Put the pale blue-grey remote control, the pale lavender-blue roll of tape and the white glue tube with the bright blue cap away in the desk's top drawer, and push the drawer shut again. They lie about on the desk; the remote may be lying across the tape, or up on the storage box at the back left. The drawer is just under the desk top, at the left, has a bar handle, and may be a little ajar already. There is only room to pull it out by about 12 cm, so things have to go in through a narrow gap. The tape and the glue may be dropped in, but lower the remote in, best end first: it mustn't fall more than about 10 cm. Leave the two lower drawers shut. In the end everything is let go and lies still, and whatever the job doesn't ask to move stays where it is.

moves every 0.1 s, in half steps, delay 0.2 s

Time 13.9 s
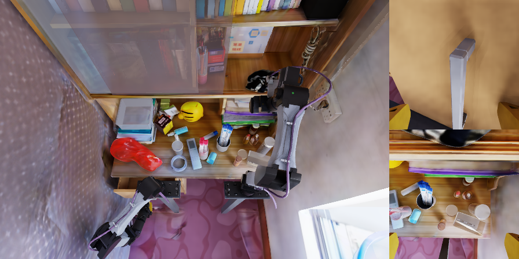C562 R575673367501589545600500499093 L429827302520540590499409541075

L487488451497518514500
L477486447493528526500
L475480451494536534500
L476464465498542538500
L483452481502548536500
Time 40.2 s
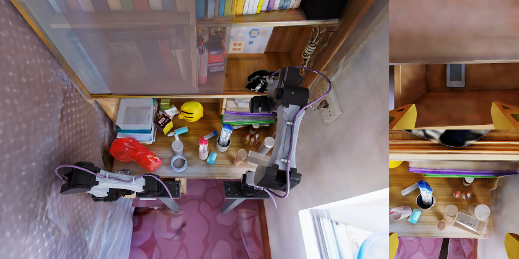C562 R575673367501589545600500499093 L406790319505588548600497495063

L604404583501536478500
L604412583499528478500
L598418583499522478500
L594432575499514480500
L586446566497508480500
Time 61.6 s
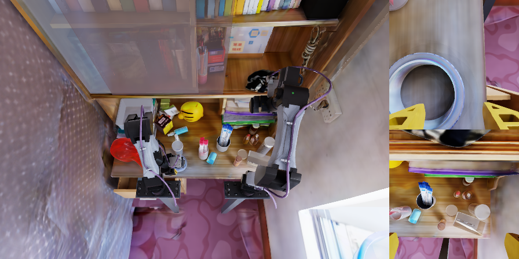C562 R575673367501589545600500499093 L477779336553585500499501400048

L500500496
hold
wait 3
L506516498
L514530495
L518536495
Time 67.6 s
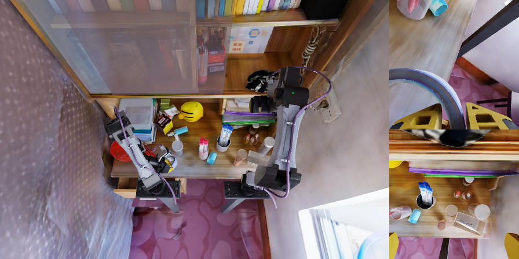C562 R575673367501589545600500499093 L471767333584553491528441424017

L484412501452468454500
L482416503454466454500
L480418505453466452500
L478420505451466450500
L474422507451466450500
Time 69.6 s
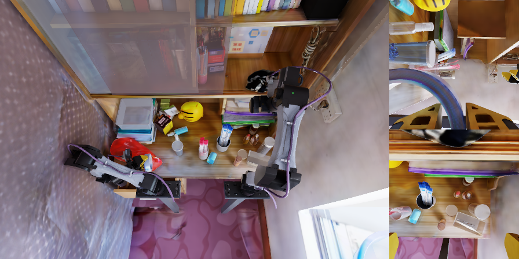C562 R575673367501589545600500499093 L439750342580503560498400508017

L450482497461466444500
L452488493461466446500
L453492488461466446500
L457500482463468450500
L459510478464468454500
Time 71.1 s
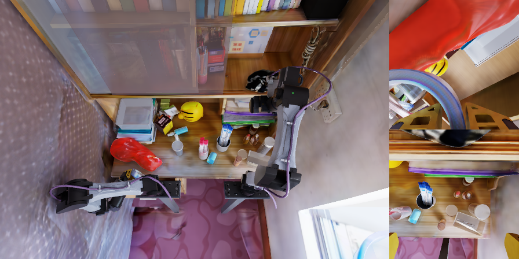C562 R575673367501589545600500499093 L418767329527521594429438534017

L516550459460470460500
L514550461460470460500
L514548463460468462500
L512550465460468462500
L508552470460466464500
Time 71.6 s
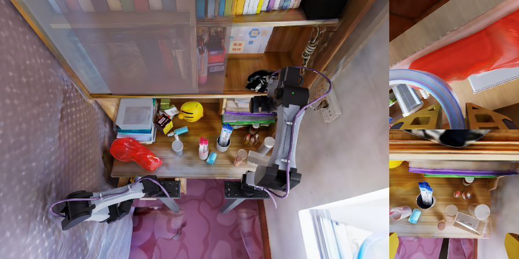C562 R575673367501589545600500499093 L422777322512537592412461527017

L507552474460464466500
L505548482462462464500
L503546488466460464500
L499542490474468469500
L500538492485478475500
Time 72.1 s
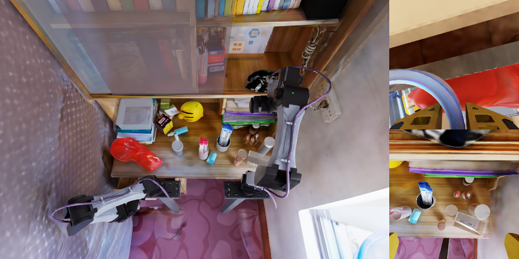C562 R575673367501589545600500499093 L425787319502554584402483514017

L504532498493488478500
L516526503499492478500
L514522503499494482500
L512520501499496484500
L512520503499496484500
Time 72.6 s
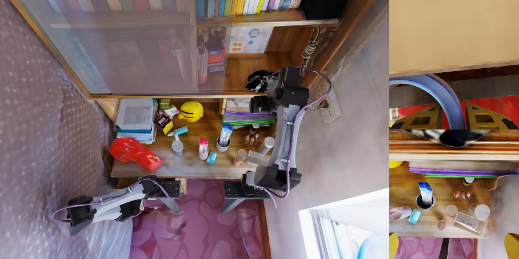C562 R575673367501589545600500499093 L425793318498560580400493503017

L512520503499498484500
L512514503499498486500
L510508501499498486500
L510504499499498488500
L510502499499498488500
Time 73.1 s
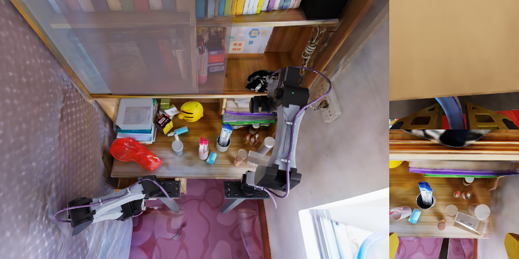C562 R575673367501589545600500499093 L425796319499560580400496502017

L510502501499500488500
L510502501499500488500
L510502501501500490500
L510498503501500490500
L512496503504500492500
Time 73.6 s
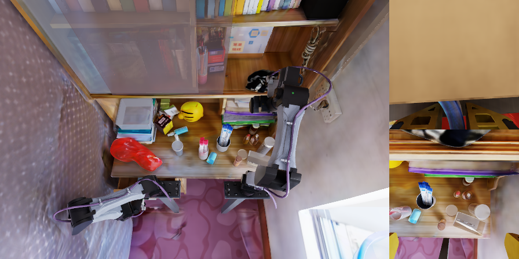C562 R575673367501589545600500499093 L425796318500561579400497502017

L510494503504498492500
L508494504
L504496504
hold
hold
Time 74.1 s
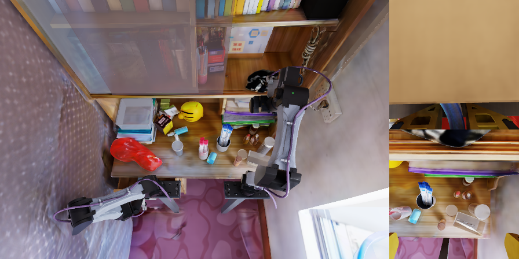C562 R575673367501589545600500499093 L426796319502560580400501501017

hold
hold
L500500500500500502530
L500500500500500502530
L500500500500500502517
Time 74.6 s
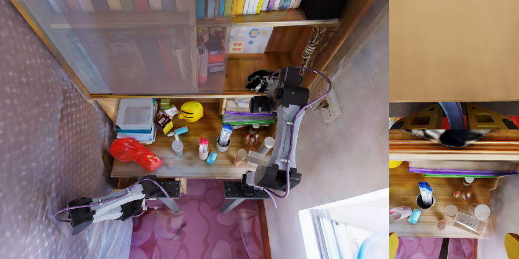C562 R575673367501589545600500499093 L427796319502560580400502501022

hold
hold
hold
L512490499502502494500
L524482497503504488500
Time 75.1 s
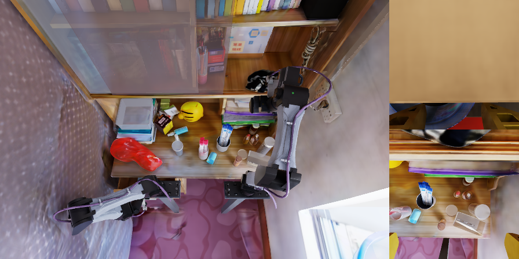C562 R575673367501589545600500499093 L427796319502561580400502502045

L523468481503504488500
L518454467505504488500
L499450450510504493500
L479458437510506499500
L463488434508506506500
L461508440508508506500
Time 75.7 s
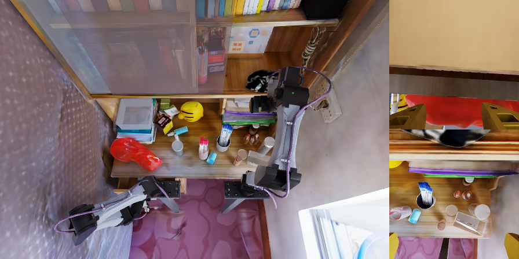C562 R575673367501589545600500499093 L428791314503556583400509498045

L459522444508508506500
L478520465508508502500
L483528479510506497500
L479540485512504497500
L469554484514504499500
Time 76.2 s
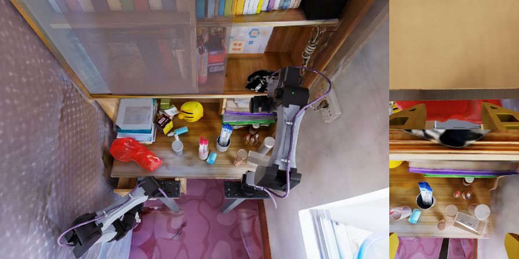C562 R575673367501589545600500499093 L418796303500553585400503498045

L461562488514502501500
L462560496514502501500
L468552504514502499500
L470548508514502501500
L470548508514502503500
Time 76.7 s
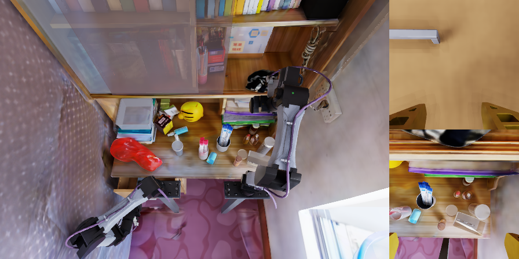C562 R575673367501589545600500499093 L411810299500548588400503498045

L477534517510502505500
L483520525506502508500
L492500532504502506500
L494498534
L498502538
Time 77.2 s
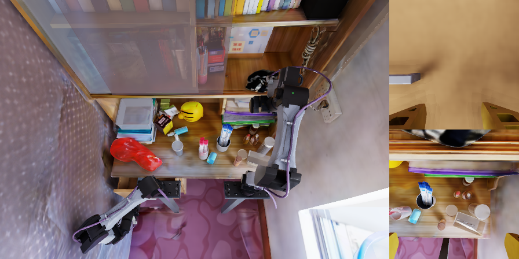C562 R575673367501589545600500499093 L406819302501544590400501500045

L494504536
L482508533497496510500
L478504539499494512500
L479500549499496512500
L479498557501496510500
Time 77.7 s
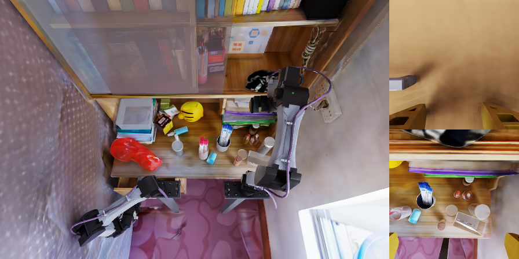C562 R575673367501589545600500499093 L407820309501543591400500501045

L479496557498496508500
L479494557498496508500
L477494551498496508500
L474494547498496508500
L472494542498496508500
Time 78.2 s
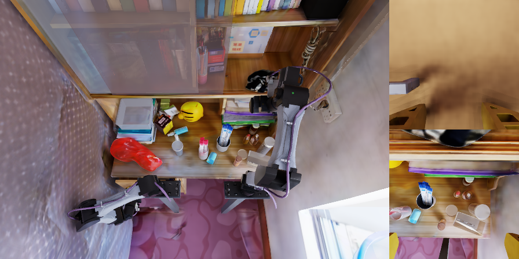C562 R575673367501589545600500499093 L409820321502542591400500502045

L470492540499496510500
L468492536499496510500
L466492536501498512500
L466490534501498512500
L466490530501498514500
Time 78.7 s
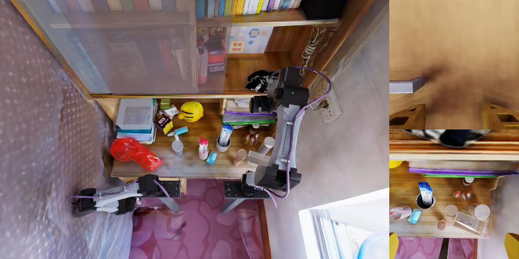C562 R575673367501589545600500499093 L410820330503543590400502502045

L465488524501498514500
L467488520501496512500
L469486518501496510500
L471486518502498508500
L475484517502500506500
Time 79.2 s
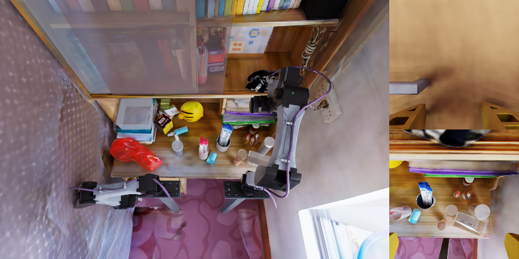C562 R575673367501589545600500499093 L410821334503543590400504502045

L475484517502500508500
L475482513503498510500
L475482513505500512500
L475482513505502512500
L475482513507504512500
